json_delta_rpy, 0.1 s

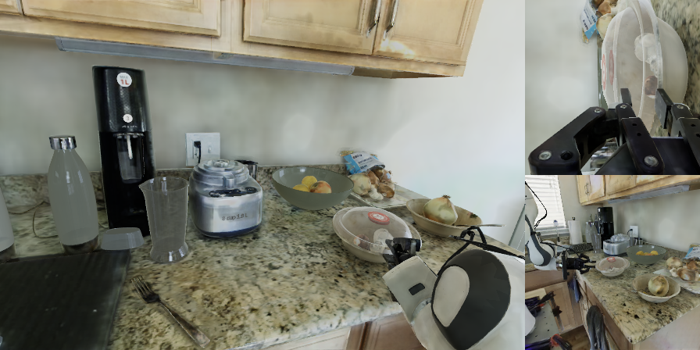R 426 197 74, 86 -50 -10, -9 5 -99, 29. Camera 93 668 394, 87 -39 -31, -39 -92 6

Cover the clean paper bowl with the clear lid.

{"arm": {"position": {"x": -5.6, "y": 3.5, "z": -1.1}, "rotation": {"roll": 0.0, "pitch": 0.0, "yaw": 0.2}, "grip": 0.40}}
